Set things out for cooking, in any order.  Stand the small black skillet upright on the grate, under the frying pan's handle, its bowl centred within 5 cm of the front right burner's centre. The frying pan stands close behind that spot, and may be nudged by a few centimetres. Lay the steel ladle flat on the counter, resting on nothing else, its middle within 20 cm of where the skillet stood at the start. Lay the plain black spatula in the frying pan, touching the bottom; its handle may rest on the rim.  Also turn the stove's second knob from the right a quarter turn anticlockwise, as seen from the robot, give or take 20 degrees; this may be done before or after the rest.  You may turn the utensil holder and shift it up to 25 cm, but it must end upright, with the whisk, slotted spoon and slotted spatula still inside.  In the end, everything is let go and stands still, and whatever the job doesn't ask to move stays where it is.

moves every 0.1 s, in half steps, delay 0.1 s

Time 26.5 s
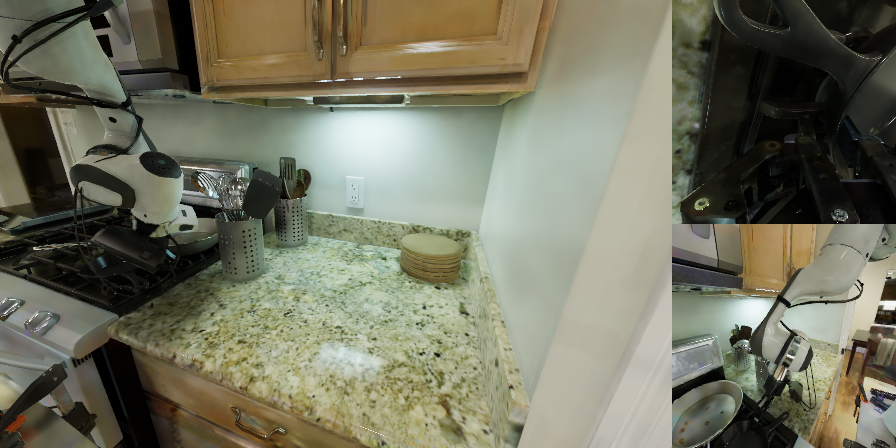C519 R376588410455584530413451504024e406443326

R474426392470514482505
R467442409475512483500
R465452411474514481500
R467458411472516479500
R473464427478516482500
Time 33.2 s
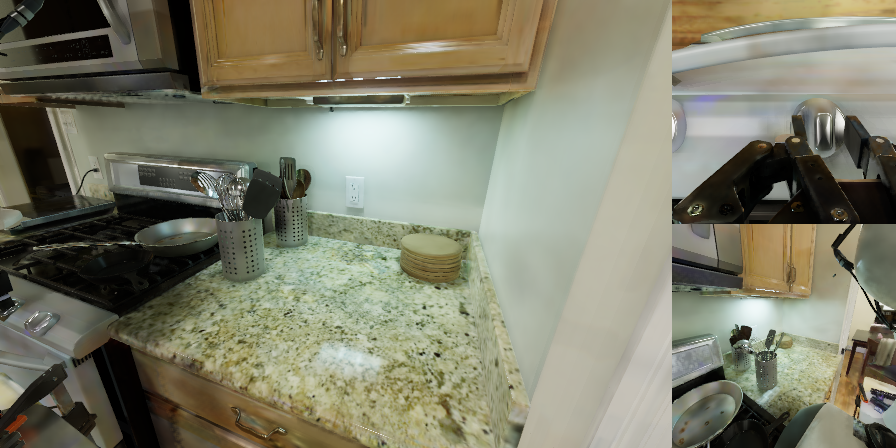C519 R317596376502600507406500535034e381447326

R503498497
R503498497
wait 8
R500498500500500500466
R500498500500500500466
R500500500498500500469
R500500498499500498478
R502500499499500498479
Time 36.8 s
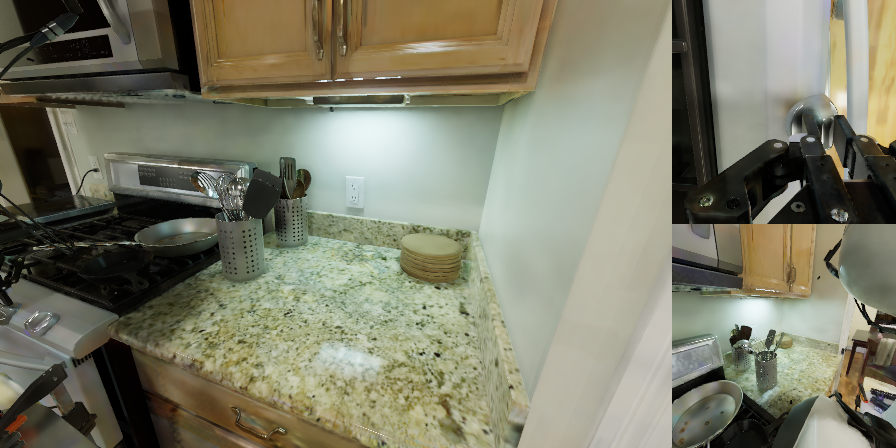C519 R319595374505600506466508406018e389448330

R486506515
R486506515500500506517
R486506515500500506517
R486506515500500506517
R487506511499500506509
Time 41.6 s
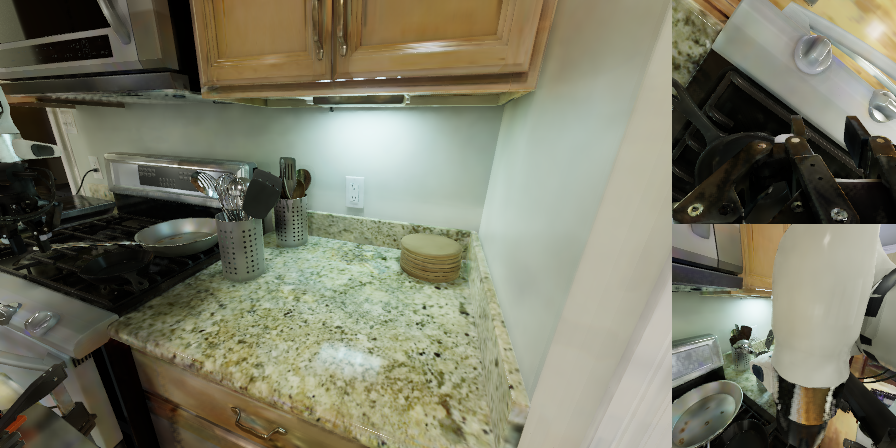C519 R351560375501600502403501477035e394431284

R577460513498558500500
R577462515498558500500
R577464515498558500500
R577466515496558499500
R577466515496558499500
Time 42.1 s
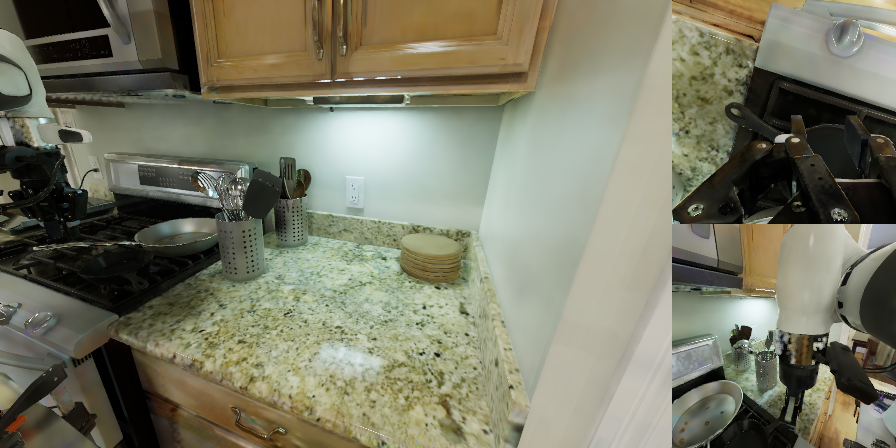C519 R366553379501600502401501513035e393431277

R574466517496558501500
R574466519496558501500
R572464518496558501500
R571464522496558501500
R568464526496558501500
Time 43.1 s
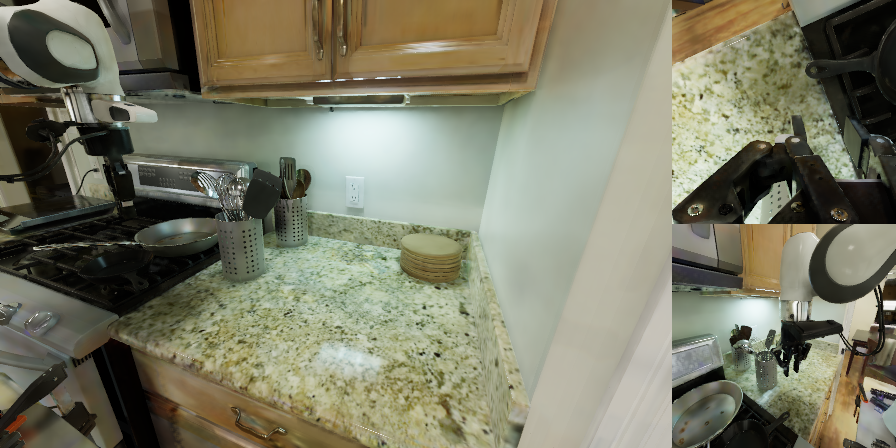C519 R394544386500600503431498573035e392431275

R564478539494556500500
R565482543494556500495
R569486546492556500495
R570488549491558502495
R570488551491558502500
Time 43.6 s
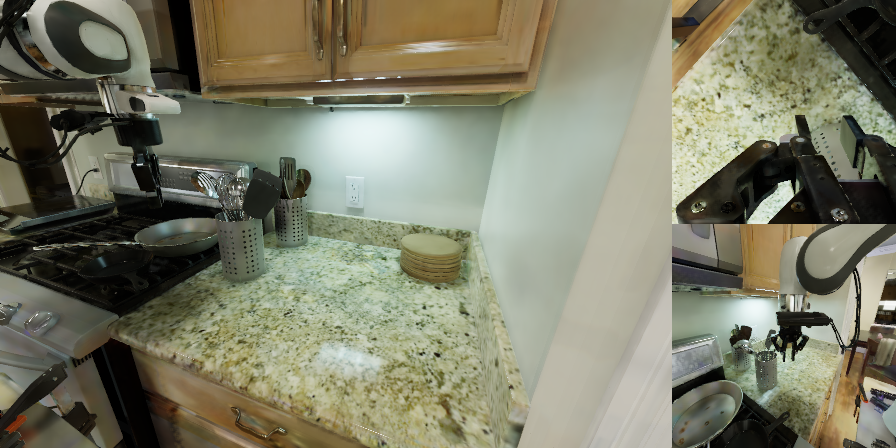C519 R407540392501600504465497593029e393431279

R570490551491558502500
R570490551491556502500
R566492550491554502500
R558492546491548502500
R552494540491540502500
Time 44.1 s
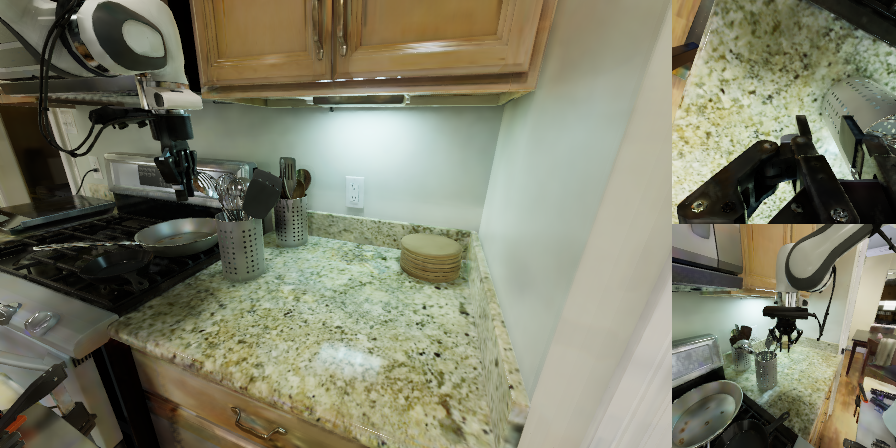C519 R419538399501600503498497600028e396430286

R535498532493528502500
R530498528493524502495
R527498523494520500495
R527498523492520500500
R528498521492518500500
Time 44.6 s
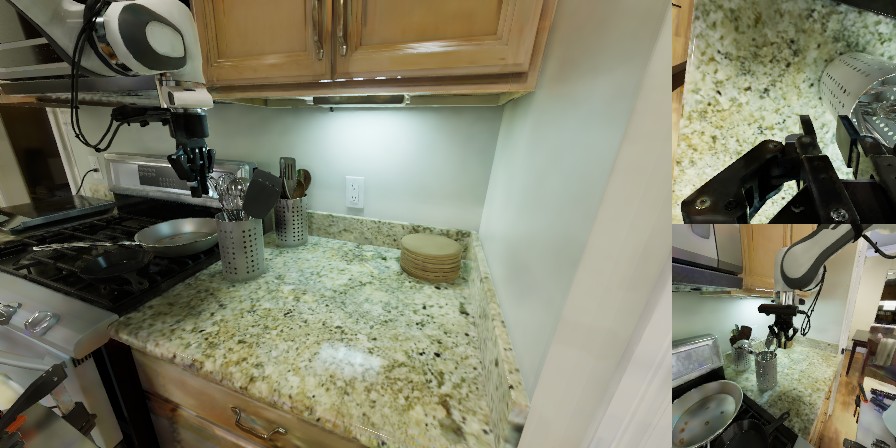C519 R424537402500600503513497599023e399430290

R528498521492518500500
R528500521494516500500
R526500521494516500500
R522500520494512500500
R516502517492508500500
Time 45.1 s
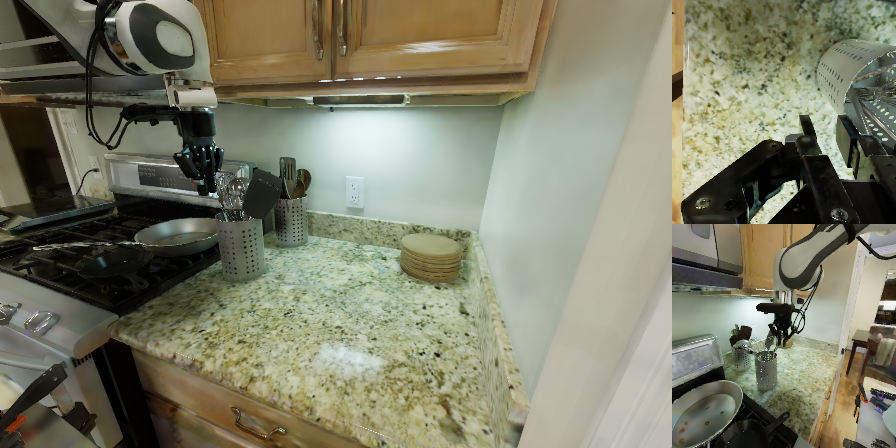C519 R427536404500600503522497597023e401430291

R513502514492506500500
R511502513492504500500
R510502511494504500500
R510502511494502500500
R508502510
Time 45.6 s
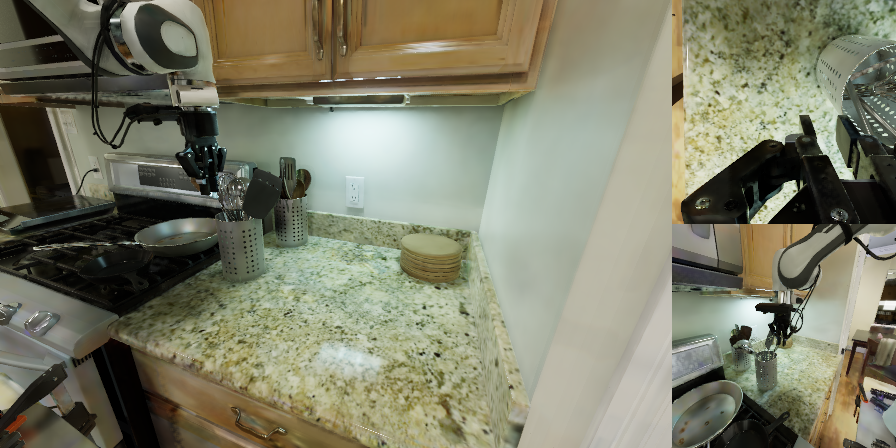C519 R428536404500600502524498597023e402430293

R506502510
R502502507
hold
hold
R497498497
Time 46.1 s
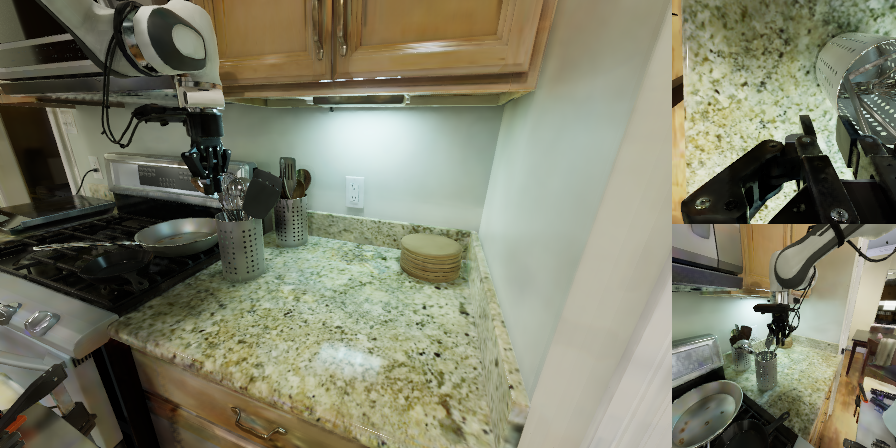C519 R429537406500600500524500597023e404431295

R497498497
R497498495
R499498496
R499498496
R499498496
R499498496
R499498496
R501500496
R501502496
R501502496
R501504496
R501502496
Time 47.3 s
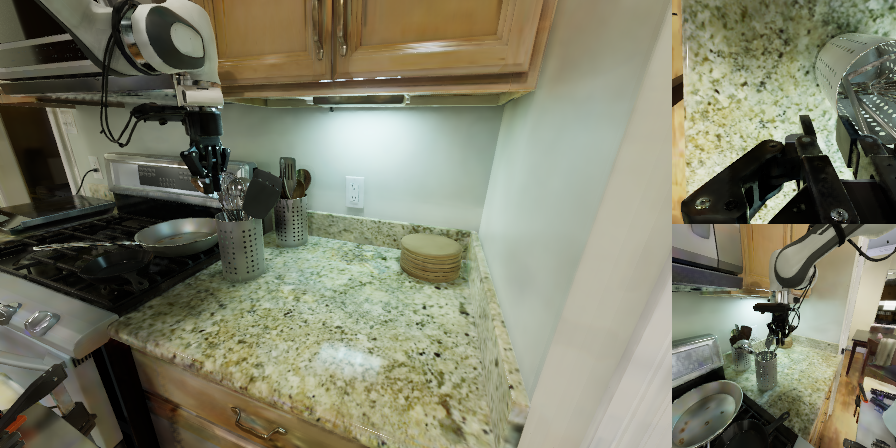C519 R429536406500600500524500597023e404431295

hold
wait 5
R502528515
R505554528
R510580542
R508574543
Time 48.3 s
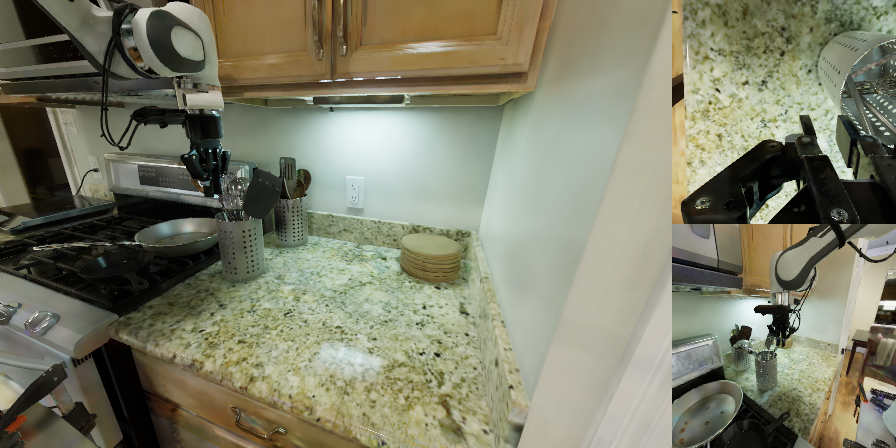C519 R430539406501600500524500597023e405431296

R504580542
R500574539
R499570537
R497564534
R496546530
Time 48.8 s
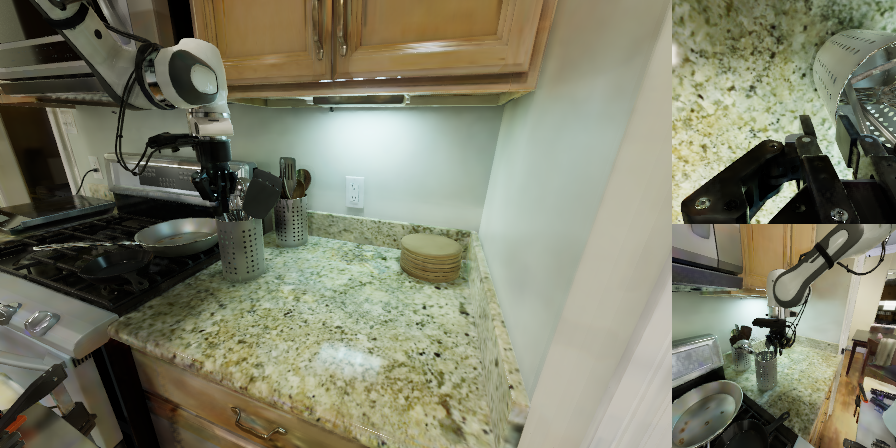C519 R431553409500600499524501597023e412433304

R496540526
R494534523
R494532523
R495532521
R493534519
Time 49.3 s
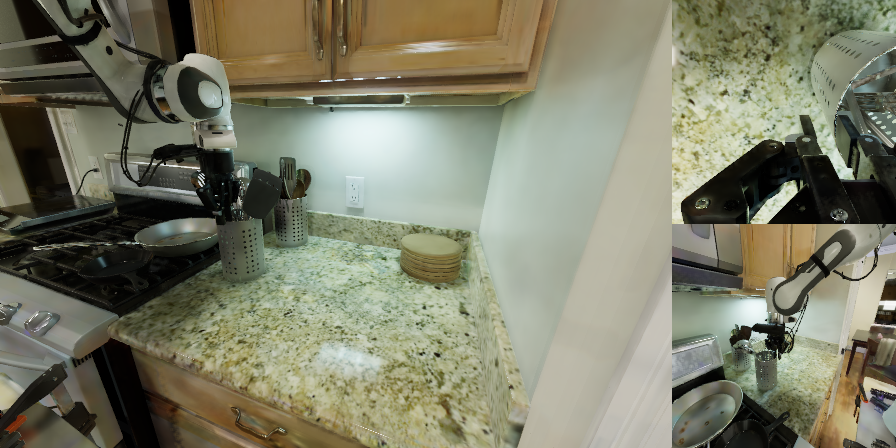C519 R432557410500600499524501597023e415434308

R493534519
R493534519
R494532517
R494526517
R494520515
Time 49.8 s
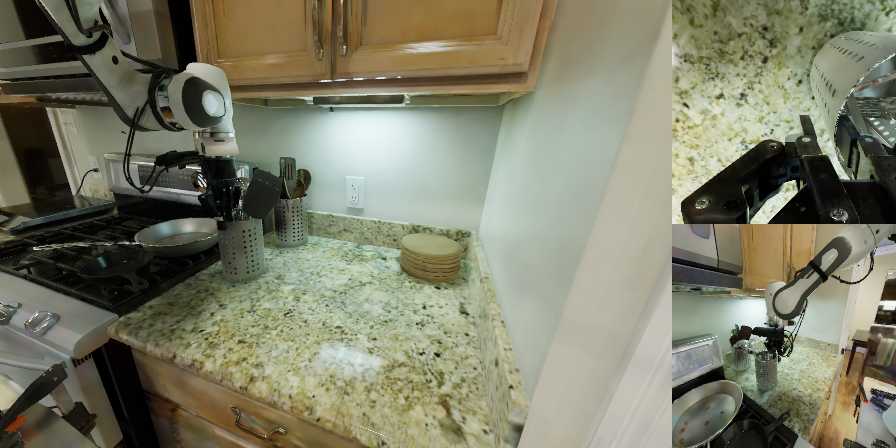C519 R432561411500600499524501597023e416435310

R494516515
R494514515
R494514515
R494514515
R495512513
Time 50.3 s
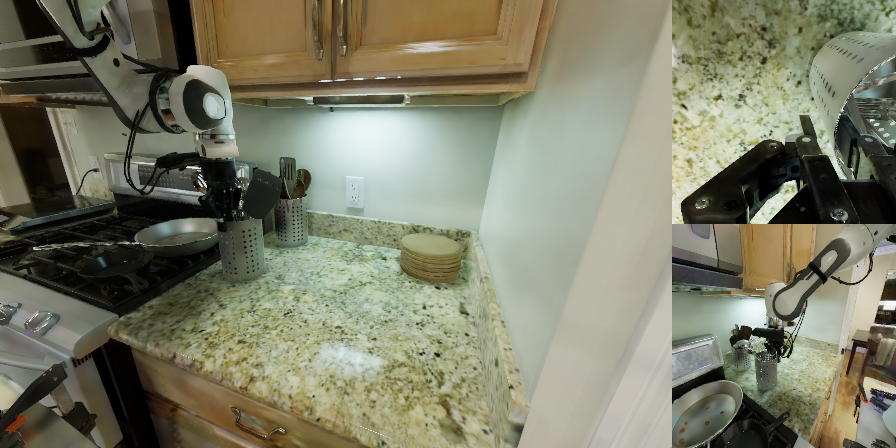C519 R431562412500600499524500597023e417435310

R496510509
R496506507
R499502506
R499498504
R501496502
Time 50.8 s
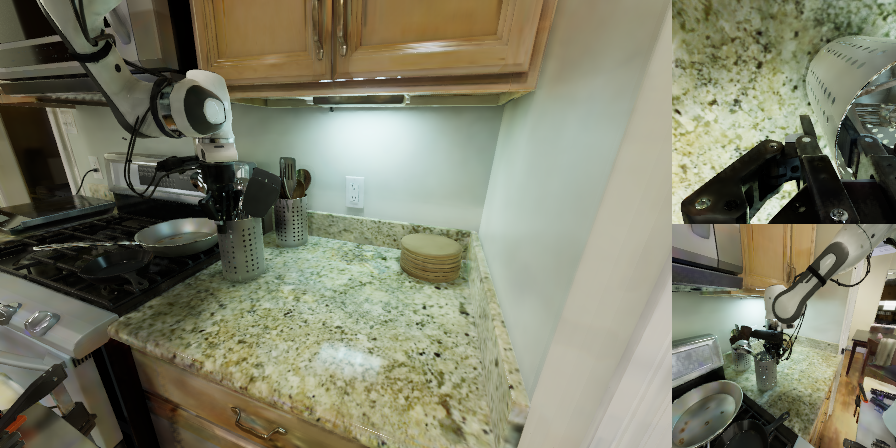C519 R431563412500600500524500597023e418436312

R501496502
R501496502
R501496502
R501496502
R500496502
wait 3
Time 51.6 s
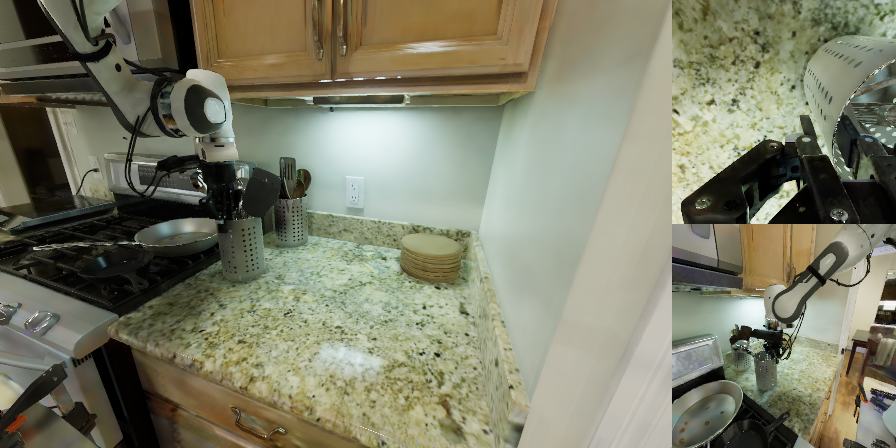C519 R431563413500600501524499597023e418436312

hold
R499500498498498500477
R499500498498498500477
R499500498498500500480
R499500496498500501490
R501502496
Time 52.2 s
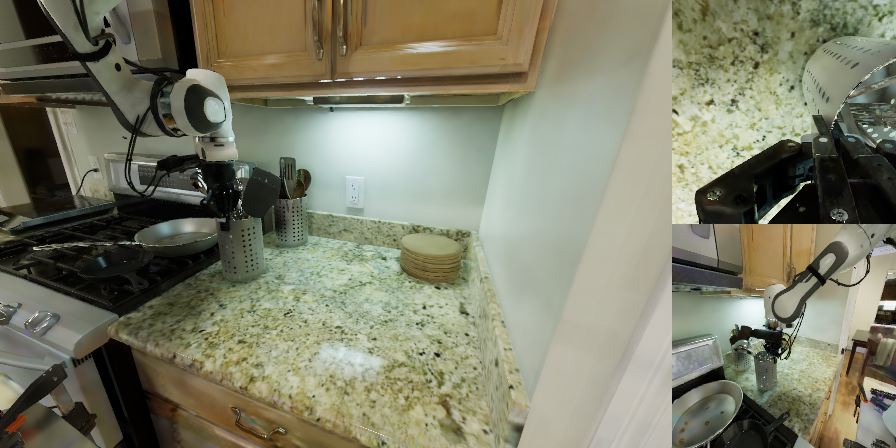C519 R431563413500600500524500597004e418436312

hold
hold
hold
hold
hold
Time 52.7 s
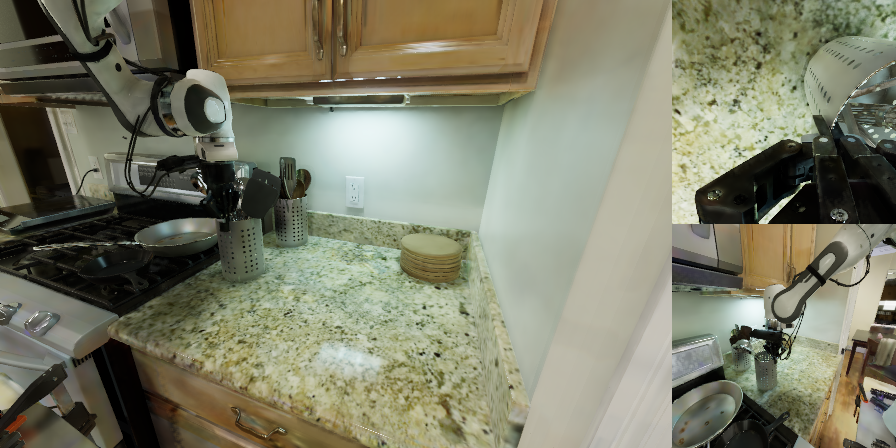C519 R431563413500600500524500597004e418436312

hold
R511484488500488500497
R520468478500478500497
R532468463500464500497
R540468450502454500497
R545470443504450499497
R545472437505448497497
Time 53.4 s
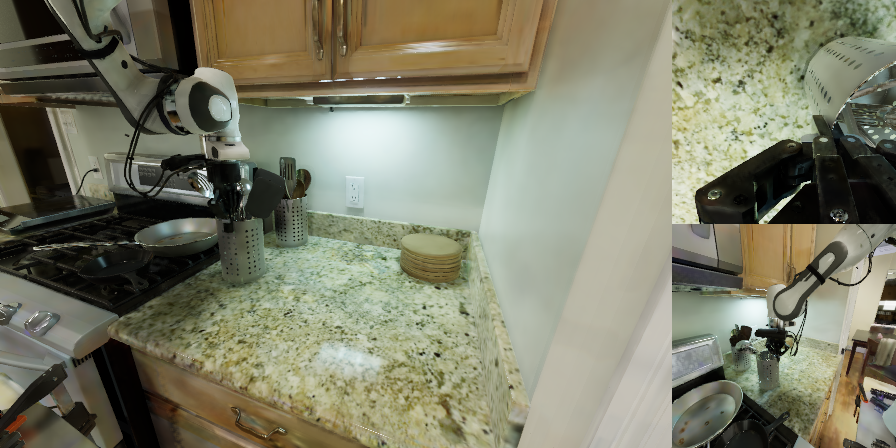C519 R436562409498600498503502600004e418435310

R545472435505446495497
R543472435505446495497
R543472435507444496497
R543474437507444496497
R545474437509446496497
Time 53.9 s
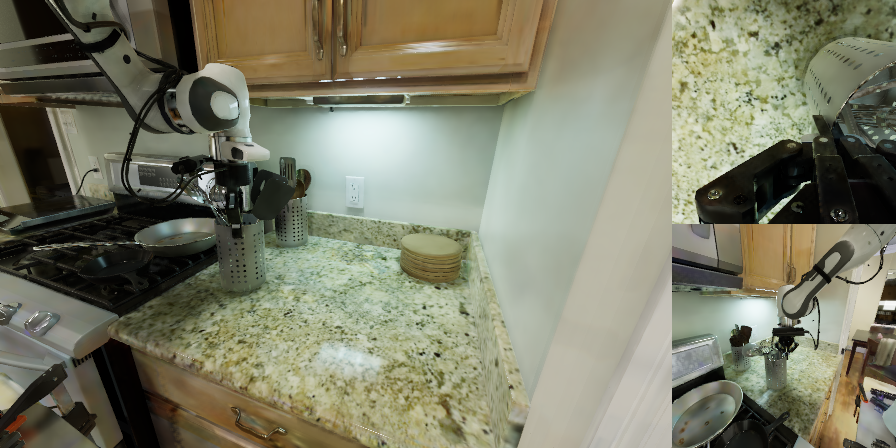C519 R444562399497600496469503595004e415433305

R546474440510446494497
R546474442510446494497
R547474444510446494497
R547474444512446495497
R547474446512446495497
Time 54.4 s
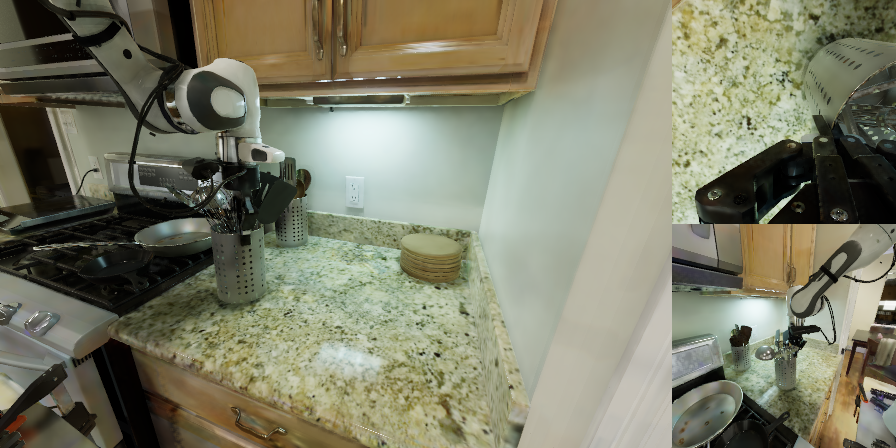C519 R452562388497600495439502579004e413432300

R549474446512446495497
R548474448512446495497
R548474448512446495497
R548474448514446495497
R545474452514448495497
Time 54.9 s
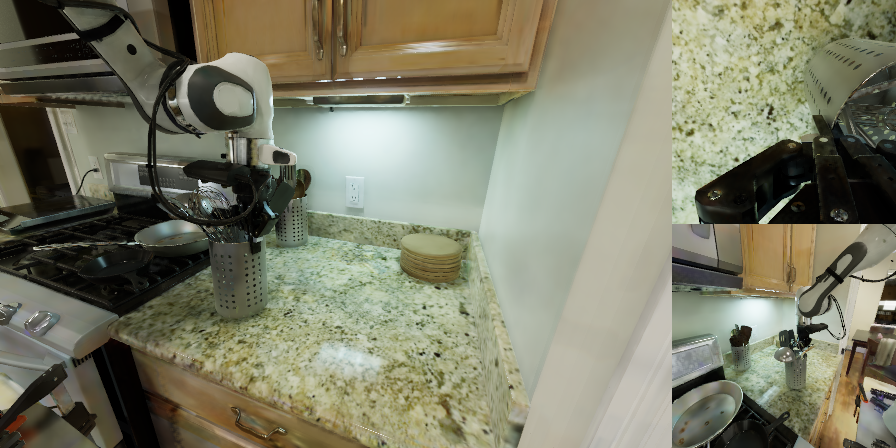C519 R460562378497600495416500553004e412431296

R542474455512452493497
R534474463512460493497
R526480471512468493497
R522484479510476492497
R519488482510480492497
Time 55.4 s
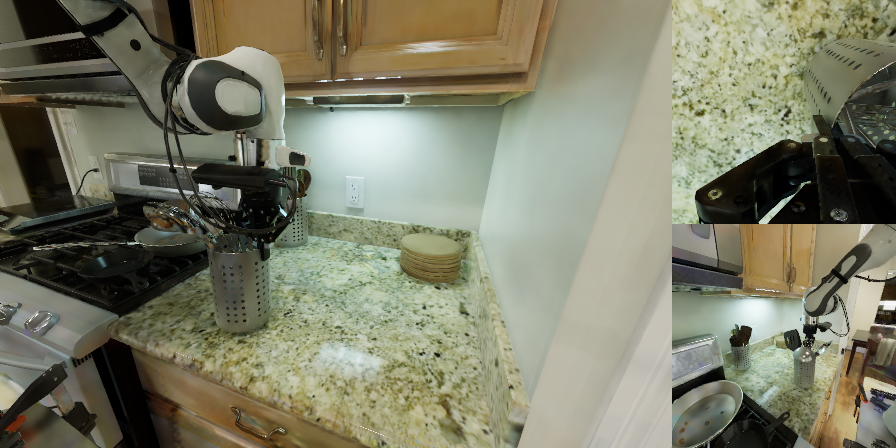C519 R466562372497600496405498531004e411430293

R519488484510482492497
R518488488510486492497
R515490489510490492497
R513496489508492494497
R511498490508494494497
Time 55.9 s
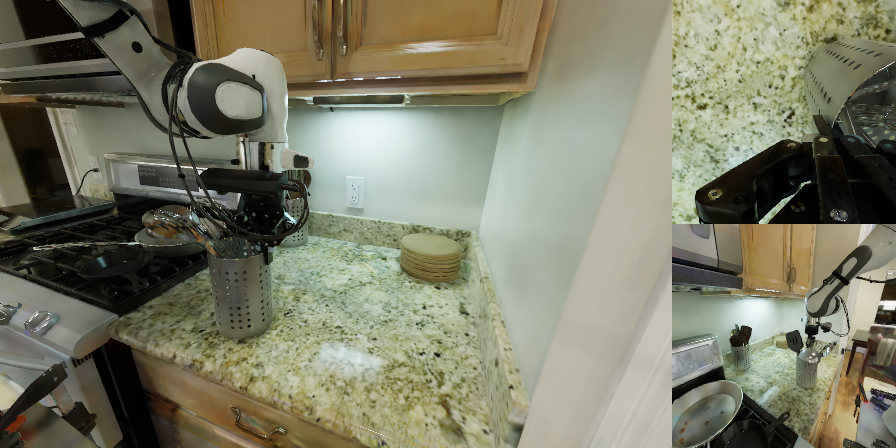C519 R467563370497600497403498524004e411430293

R509498490508496494497
R507498489508498494497
R506498491508500494497
R506498491508500494497
R506498491506500493497
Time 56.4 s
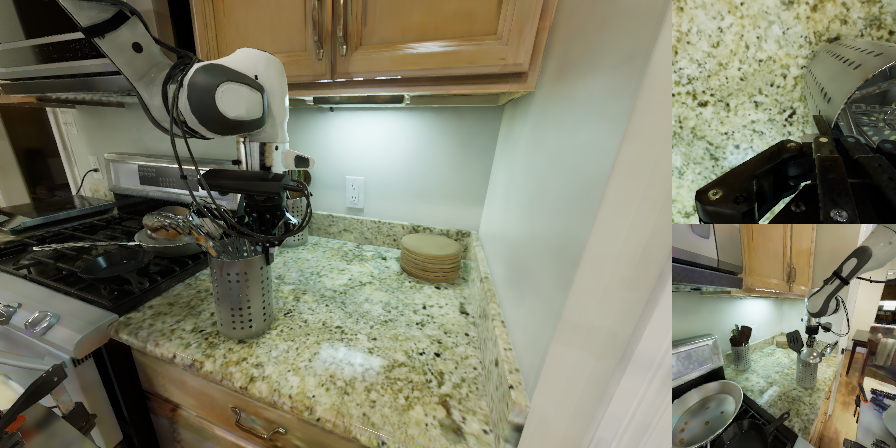C519 R468563370497600497403498522004e411430293

R506498491506500493497
R504496491505500495497
R504496493505500495497
R502496492
R501496496
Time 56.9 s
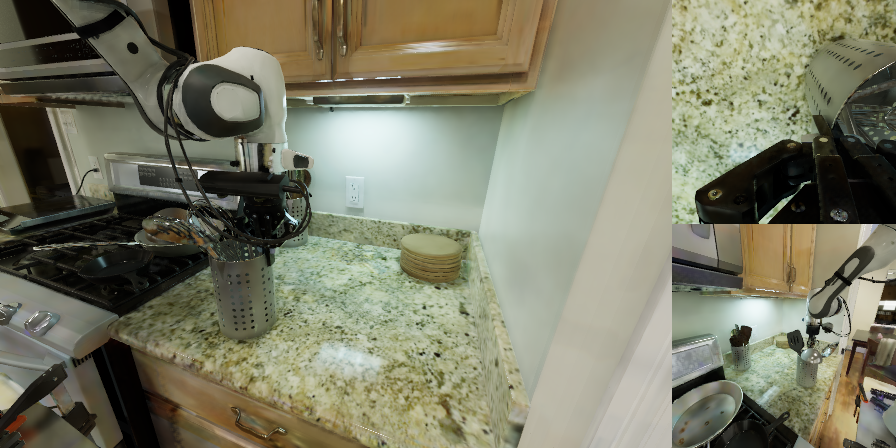C519 R468563369500600499403500523004e410430292

hold
hold
hold
hold
hold
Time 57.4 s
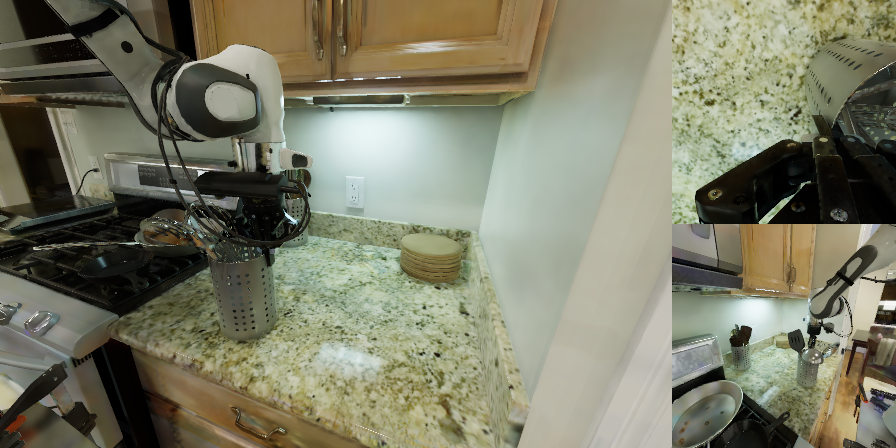C519 R468563369500600500403500522004e409430291

R500498502500500500519
R500498502500500500519
R500500502500500502517
R496502501498500501508
R494506500
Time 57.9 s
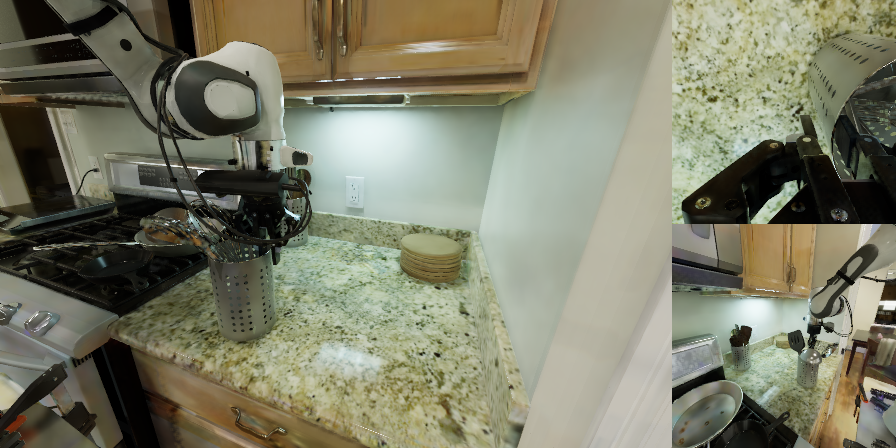C519 R469562369501600501402501522022e409430290

R494506499
R496506499
R496506499
R496506499
R496506499
R498504500
hold
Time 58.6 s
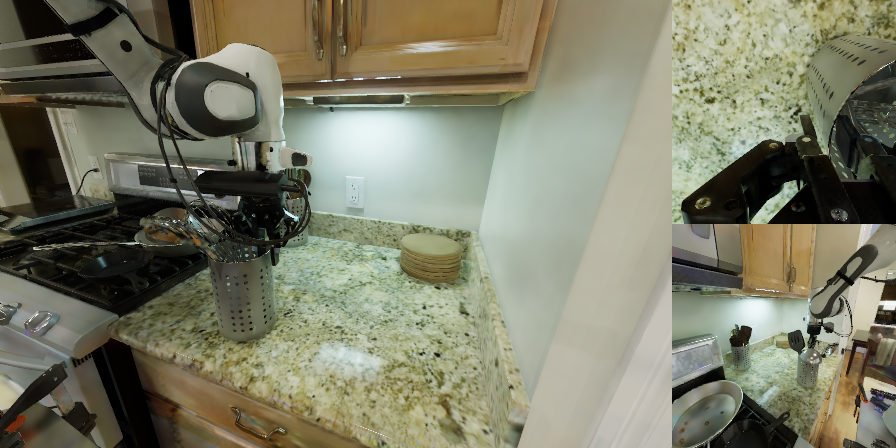C519 R468563369500600500402500522023e409430291

hold
hold
hold
hold
hold
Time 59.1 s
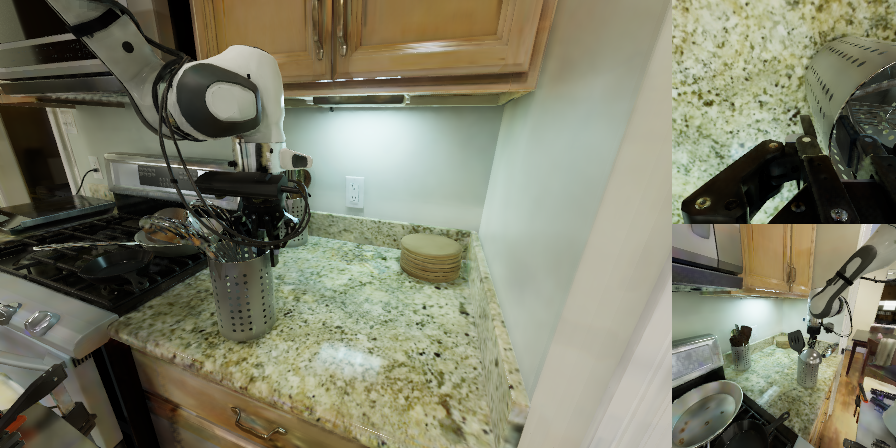C519 R468563369500600500403500522023e409430291

hold
hold
hold
R502452499
R507404498
R509360496
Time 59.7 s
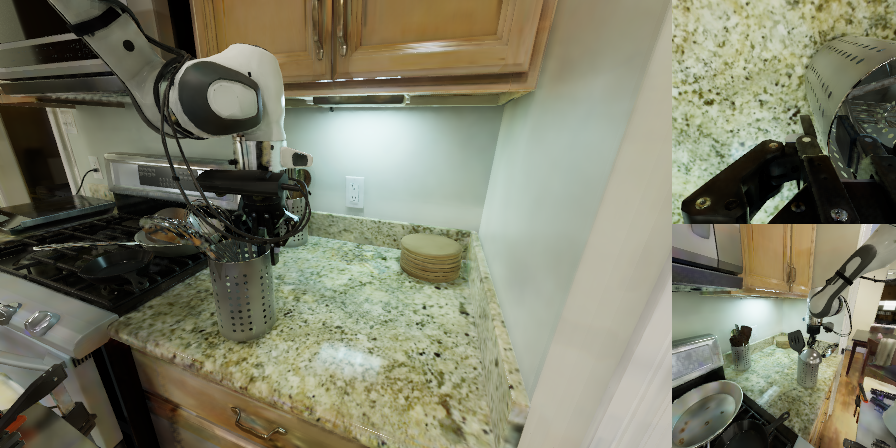C519 R468560369499600498402500522023e408430289

R512332493
R507324489503498497500
R499326487501496496500
R472356489491486487500
R449384491480478481500
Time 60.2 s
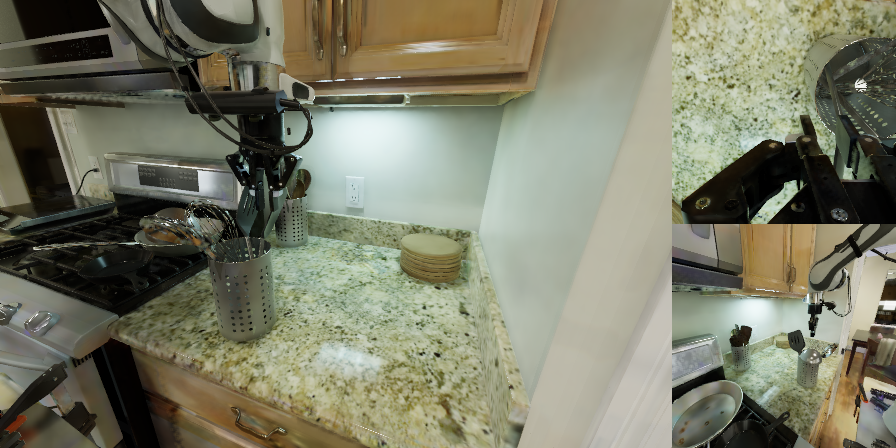C519 R469530369502600496402502522023e398430280

R427430494471474474500
R416462499466472471500
R416484499465472468500
R418492500465472468500
R422496499466472471500
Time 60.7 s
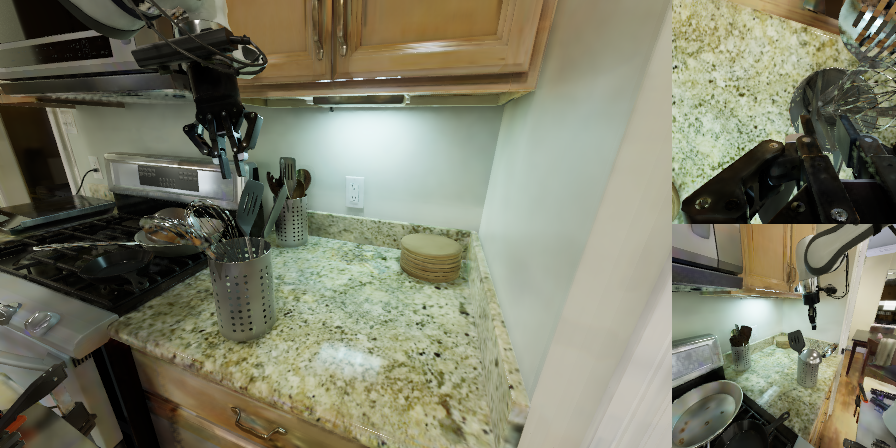C519 R455521369520596479402521503023e392431276

R421496501466472471500
R423498501466472473500
R425502504466472473500
R428508506466472473500
R431512505466472473500
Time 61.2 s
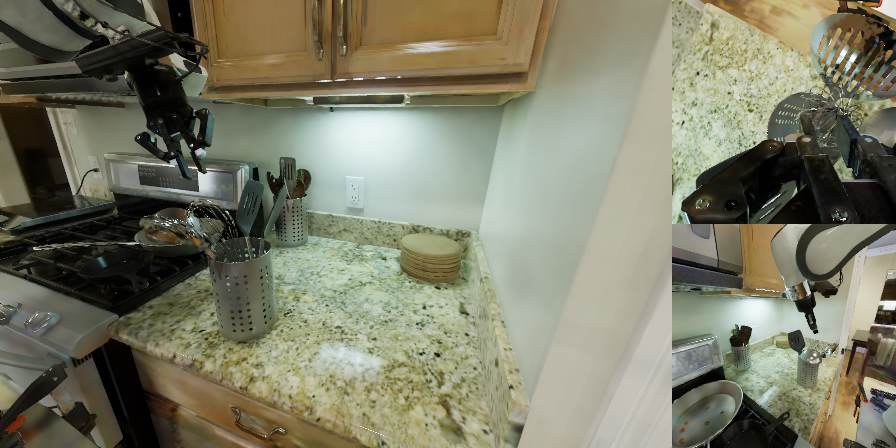C519 R437520367546581463411540477023e390432279

R434516506466470473500
R437520505466470473500
R439526503468470473500
R442530500468468473500
R447536499468468473500
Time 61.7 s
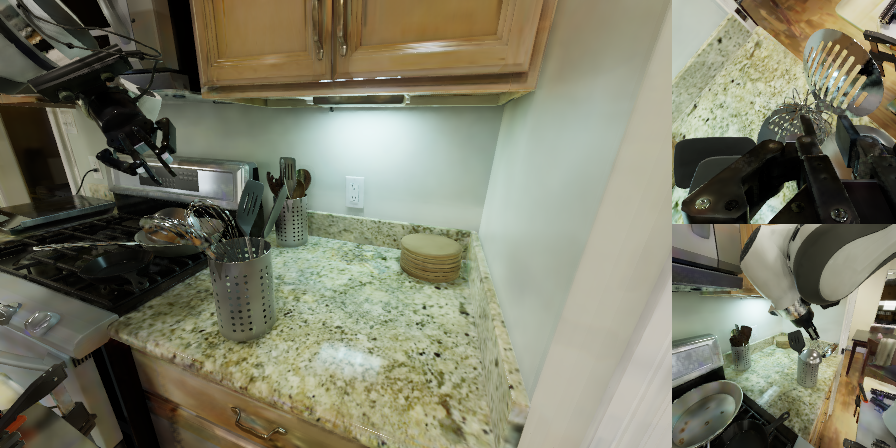C519 R425522367569560460429550451023e392431287

R450540495470468472500
R454546494470466472500
R457552491470466474500
R462558488470466474500
R465562483470466472500
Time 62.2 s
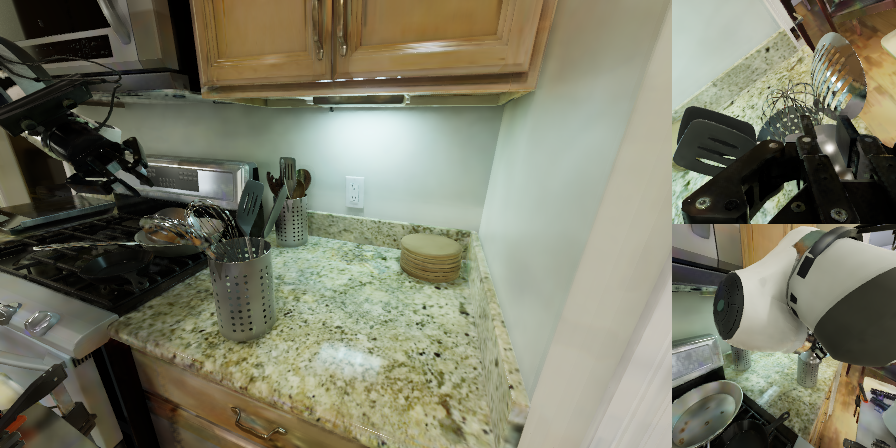C519 R416527366588537470453553429023e397433301

R466566481470464472500
R466568479468464471500
R468568479468464471500
R470568482467466469500
R478574488465470468500
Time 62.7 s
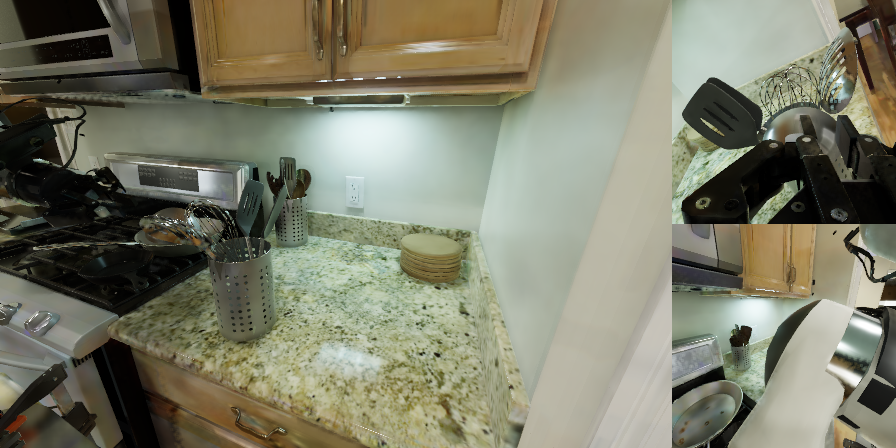C519 R409535364598514488483547413023e400441321

R487580495463472466500
R503588505463478466504
R512586511465486468500
R514576512470492472500
R513564514473498477500
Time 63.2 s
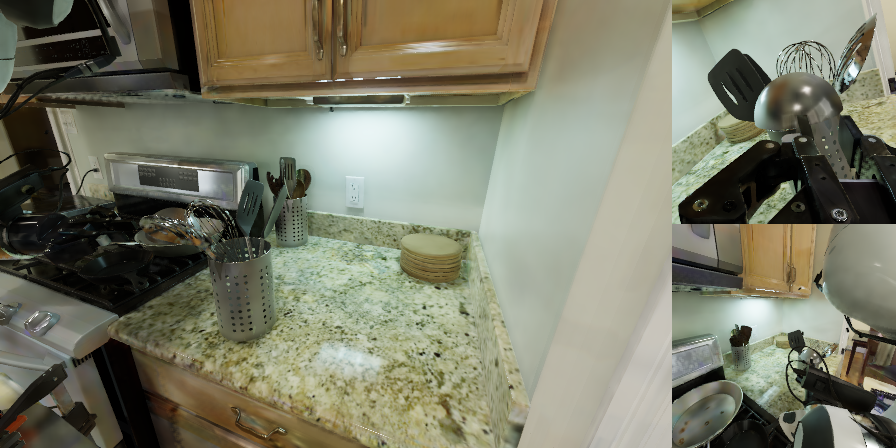C519 R408547366600492505507531405026e397455340

R512550511478502482500
R510540511481502485500
R508532508483504487500
R509526506484504490500
R507524504484504492500
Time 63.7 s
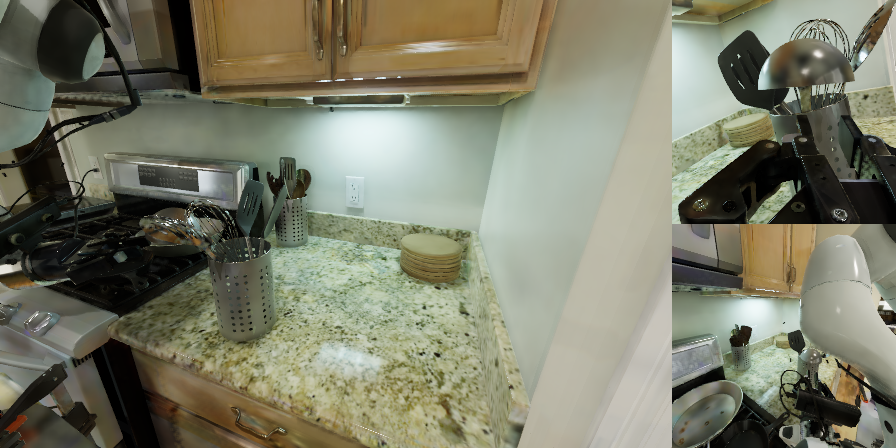C519 R410554368598482507512524404026e395466349

R507522504484502492500
R507522504482502491500
R507520504484504492500
R506516500485504494500
R504510499486504497500
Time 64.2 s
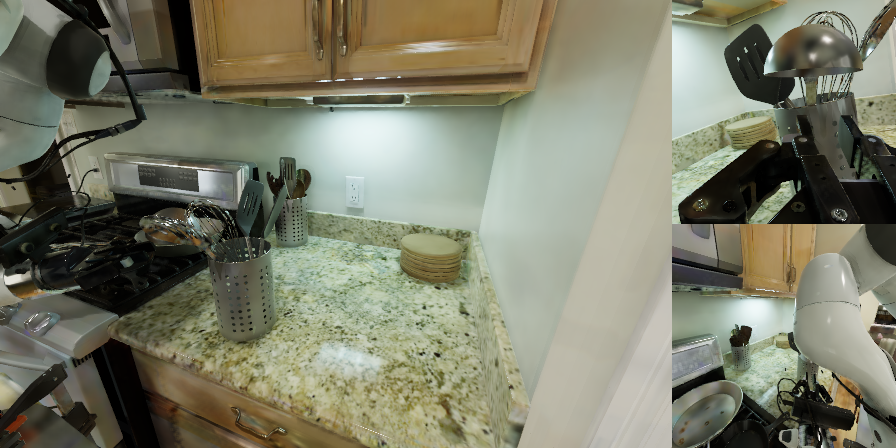C519 R411557370597478509514520403026e394471352

R505506497488504499500
R503504497490506499500
R503504495490506499500
R505504495490506499500
R503504495492504500500
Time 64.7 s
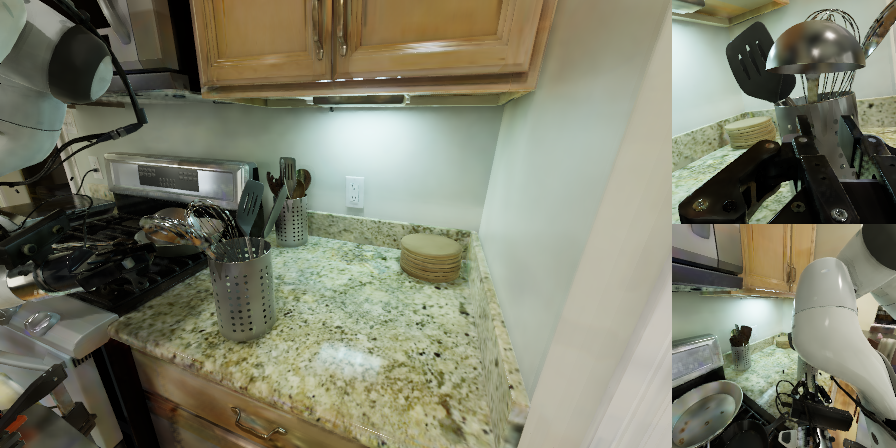C519 R411558370597478509513518402026e394472352

R503504495494504500500
R501504494
R501504494
R501504494
R501504496
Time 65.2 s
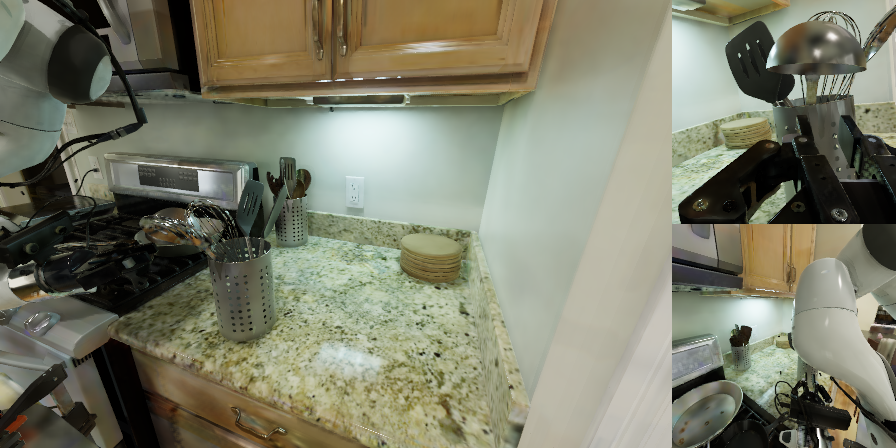C519 R412558370597477509512514402026e393472352

R500504498
hold
hold
hold
hold
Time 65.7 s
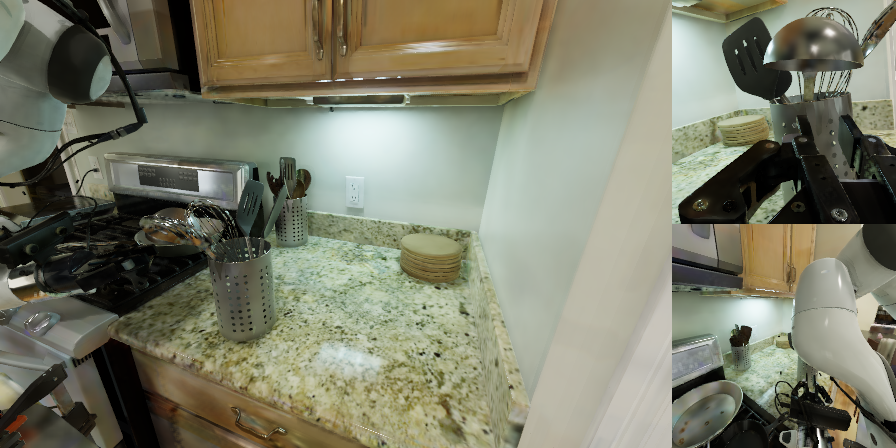C519 R412559370597478508511514402026e394471352

hold
R531492502
R559486505504502499500
R575482505504504499500
R594476505
R597476506
R585476505
R575478505498494501500
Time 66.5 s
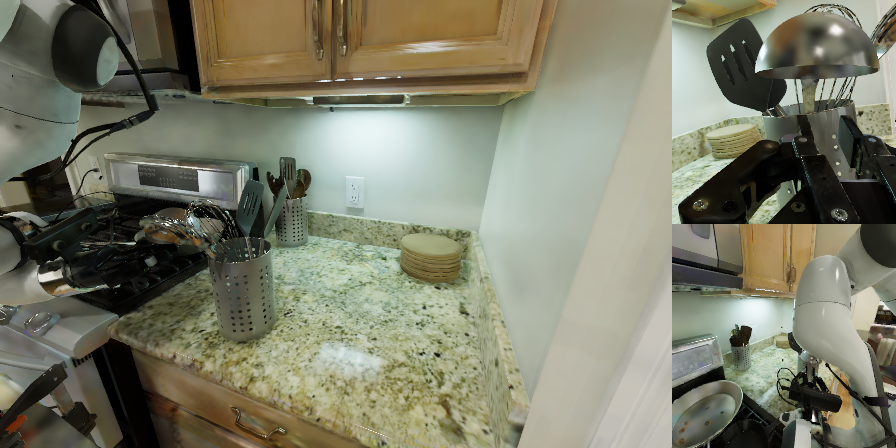C519 R425556370597477502506517402026e399467350

R563478506498494501500
R554482506498492501500
R548484506498492501500
R542486505496492501500
R538488504496494501500
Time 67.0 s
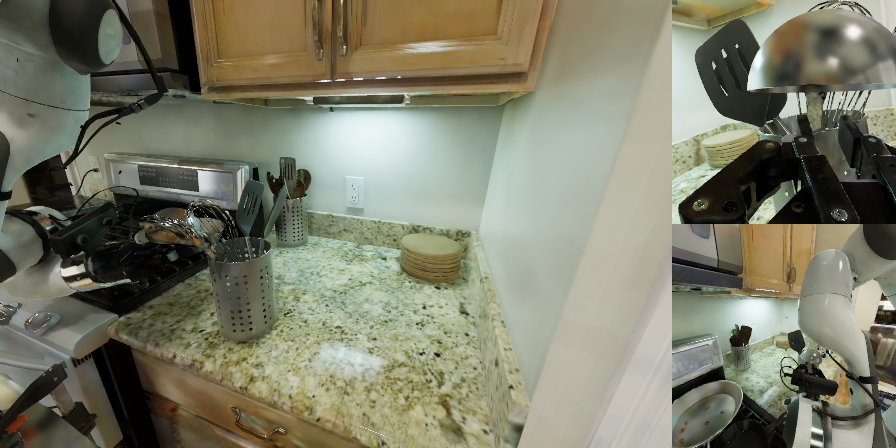C519 R433554371597477502507518402026e403463348

R534490505496494501500
R532490504498494501500
R532492504497494503500
R532492504495494503500
R526492504496494501500
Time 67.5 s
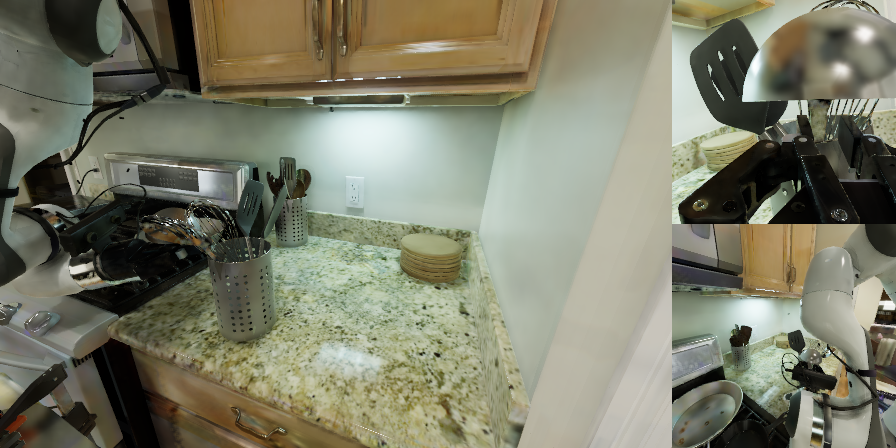C519 R437553371597477502507518402026e404461346

R520492503496494501500
R516494504498494501500
R514496503498494501500
R514496503498494501500
R512496503496494501500
